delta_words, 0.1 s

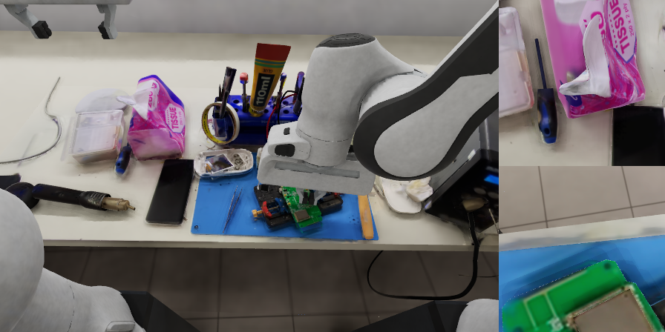R 112 450 262, -4 96 -26, -99 0 14, 4. L -235 176 362, 1 100 -2, 100 -1 -3, 78. Camera 485, 0 80 60, 100 0 0

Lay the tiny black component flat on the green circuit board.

R right 1 up 1 tipaway 0 close 1
